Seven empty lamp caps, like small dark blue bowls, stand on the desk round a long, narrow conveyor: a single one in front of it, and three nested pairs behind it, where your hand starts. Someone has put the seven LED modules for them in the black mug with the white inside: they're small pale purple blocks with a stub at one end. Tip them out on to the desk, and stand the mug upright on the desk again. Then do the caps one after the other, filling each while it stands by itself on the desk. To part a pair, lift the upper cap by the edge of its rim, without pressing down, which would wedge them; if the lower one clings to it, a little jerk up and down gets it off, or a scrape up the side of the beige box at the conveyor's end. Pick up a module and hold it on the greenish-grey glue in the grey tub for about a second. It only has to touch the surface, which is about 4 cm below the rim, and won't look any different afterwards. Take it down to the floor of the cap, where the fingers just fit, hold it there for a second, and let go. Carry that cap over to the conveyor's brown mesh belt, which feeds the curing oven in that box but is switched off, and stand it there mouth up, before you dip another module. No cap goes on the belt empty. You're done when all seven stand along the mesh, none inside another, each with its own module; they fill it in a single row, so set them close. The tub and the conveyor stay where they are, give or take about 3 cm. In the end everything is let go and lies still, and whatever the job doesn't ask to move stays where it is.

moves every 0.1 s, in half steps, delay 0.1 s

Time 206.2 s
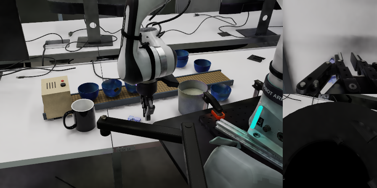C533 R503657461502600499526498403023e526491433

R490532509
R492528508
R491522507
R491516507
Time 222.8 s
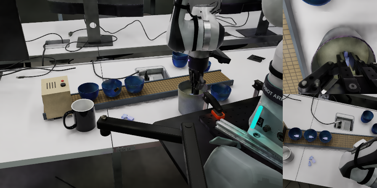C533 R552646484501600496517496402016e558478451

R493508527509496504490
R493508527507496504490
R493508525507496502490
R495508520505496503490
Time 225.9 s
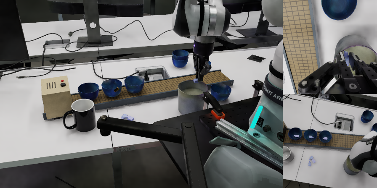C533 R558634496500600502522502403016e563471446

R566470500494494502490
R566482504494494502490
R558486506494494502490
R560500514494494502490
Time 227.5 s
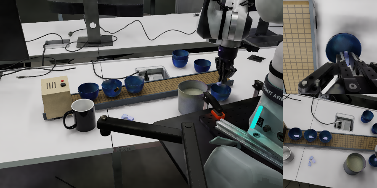C533 R584644505500600500529500404016e579480458

R500508500
hold
R498496499
R495490497
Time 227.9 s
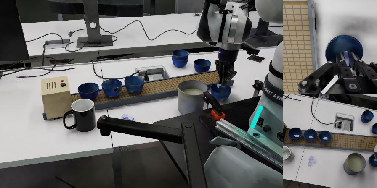C533 R585647505500600499530500404016e580482459

R495488497
R495486497
R497486497
R499486496
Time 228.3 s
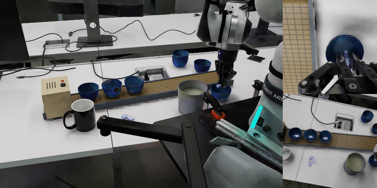C533 R584647506500600500530500405016e580482459

R499488496
R498490494
R499492490
R499496488
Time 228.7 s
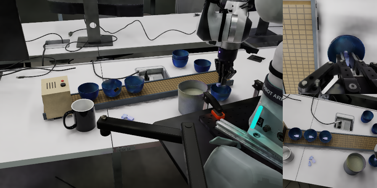C533 R584646506500600500531500405016e580482459

R499498490
R498500494
hold
hold
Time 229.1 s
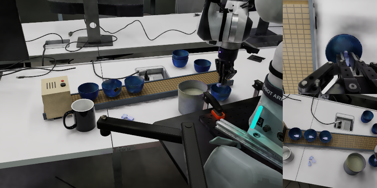C533 R584645505500600500530500405016e580481458

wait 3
R503526503
R506548507
R508558506
R509570510
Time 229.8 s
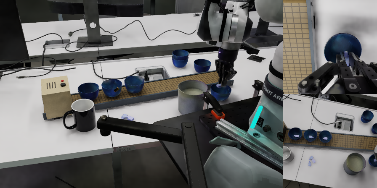C533 R584646504499600499530499405016e580481459

R508572514
R505570519506498498490
R504562520506496498490
R504556520506496498490
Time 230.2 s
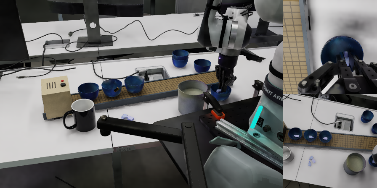C533 R585653503499600497529498404016e582487462

R503550518506498498490
R505546517506498498490
R505544517
R507544517
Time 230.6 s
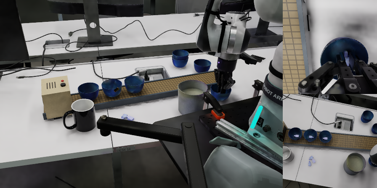C533 R584657504499600498529498404016e582490465

R507538517
R506534515
R504528515
R504526513503496497490
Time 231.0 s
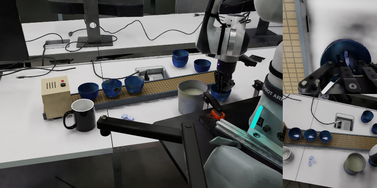C533 R585659504499600498529498404016e582493466

R504524513503496497490
R506524513
R505522511
R504518507
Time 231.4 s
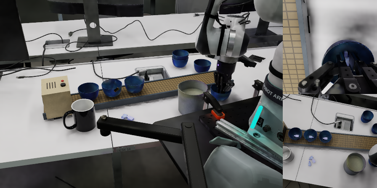C533 R585660505499600499529499404016e582494466

R504510505
R503506503
R502506501
R502506501
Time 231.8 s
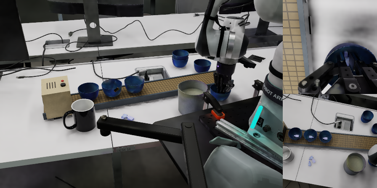C533 R585661505499600499530499405016e582495467

R502506501
R502506501
R502506501
R502506501
R502506501
R502506501
R502506501
R502504501
R502502501
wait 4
R502502499500502500514
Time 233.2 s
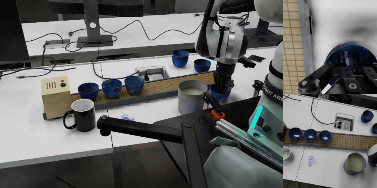C533 R585661506500600499531499405016e581495467

R502502499500502500509
R502502499500502500509
hold
R503502495
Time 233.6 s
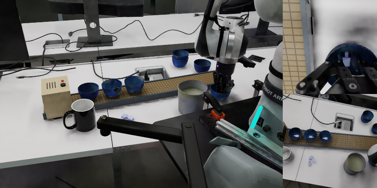C533 R585661506500600500531500405025e581495467

R502502493
R502502493
R502502493
R503502495
R503502495
R503502495
R503460495
R503418495
R502400491502502501500
R497388482503502503500
R497388459505500505500
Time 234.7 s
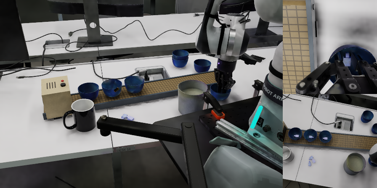C533 R586657508501600502531502405025e581492465

R500392442508500506500
R502410433510500507500
R506424432510500507500
R509444437508498508500
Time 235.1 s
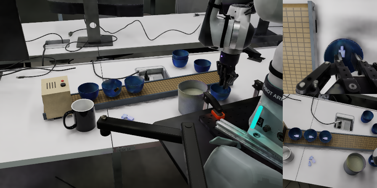C533 R586649505500600506530506405025e584484461

R507460444508498506500
R504484455510498506500
R500500465512496505500
R496504472510496506500
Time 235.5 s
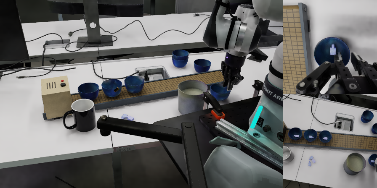C533 R588646499498599510529510405025e591482459

R495512481507496504500
R495512489505496505500
R493510496505496505500
R490508503504496505500
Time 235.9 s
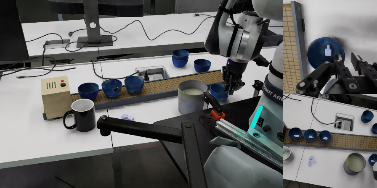C533 R589650496497599514529514405025e597486462

R491506507503498503500
R492504508
R492504508505498503500
R494504508505496503500
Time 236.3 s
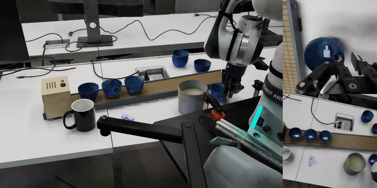C533 R588654495496599514529515405025e598490464

R493498506505496503500
R493492506503496503500
R493488506
R496484507
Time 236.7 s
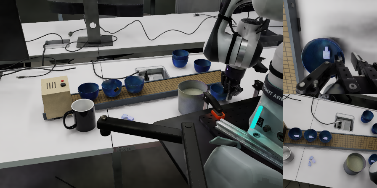C533 R588656495497599515529515406025e598493465

R495482505
R495482505
R497482503
R498484501
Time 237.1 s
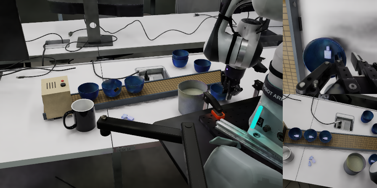C533 R588656496496599516530516406025e599493465

R499484498
R499486496
R498490492
R497492490
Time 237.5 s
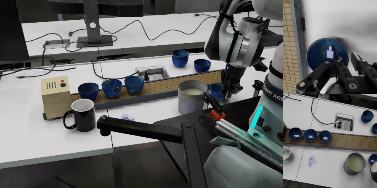C533 R588654497495598517530518406025e600492464

R498496492
R501498496
R499502498
hold
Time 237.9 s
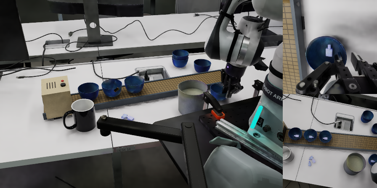C533 R587653496495598516531517406025e600491464

hold
hold
R500502500500502500475
R500502500500502500475
R500502500500502500477
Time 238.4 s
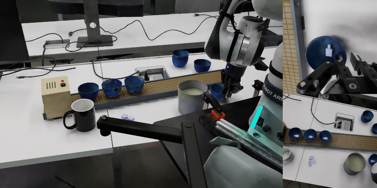C533 R587653496495599516531517406017e600491464

R500502500500502500488
hold
hold
hold
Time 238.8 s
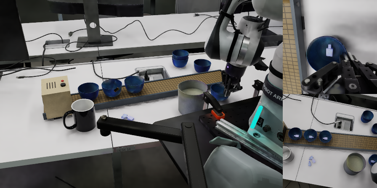C533 R587653496495599516530517406004e600491464

hold
hold
hold
hold
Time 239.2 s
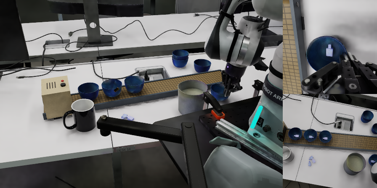C533 R587653496495598516530517406004e600490463

R497476503
R493448506
R485426513
R474408520
R458402527
R443404533
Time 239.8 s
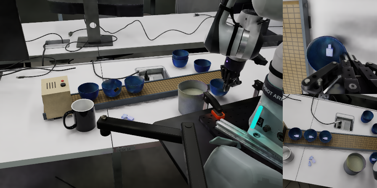C533 R586647499495598517530517406004e597485460

R431416534
R425428536
R440446530
R436460531
